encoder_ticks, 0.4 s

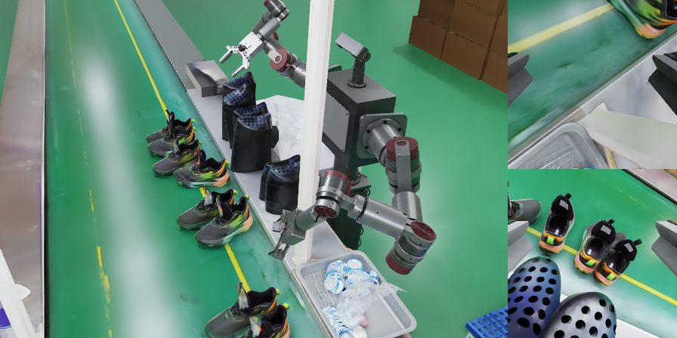R joints 127 9 -29 -120 117 129 26, 286 -535 422, 79 1 -61, 30 -88 37, 82. L joints 11 16 -30 -91 -117 79 -9, 426 377 231, 15 -61 -78, -48 -73 48, 83. Camera 874 1405 1267, -29 -77 -56, -94 35 0
3492,2149,1715,682,3375,3511,2344,82,2170,2234,1702,1007,722,2943,1945,83

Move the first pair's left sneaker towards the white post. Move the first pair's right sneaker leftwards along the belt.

3492,2149,1715,682,3375,3511,2344,82,2170,2396,1811,1048,689,2724,2195,83
